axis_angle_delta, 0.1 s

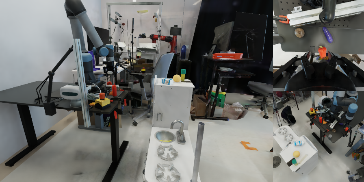R 107 273 662, -4 4 -100, -100 -1 4, 68. Camera 642 -1108 974, -18 93 -31, 98 19 0

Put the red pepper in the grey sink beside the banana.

position: -2.1 1.9 -1.8; rotation: 0.32 -0.02 0.95 1.5; gripper: 6.8
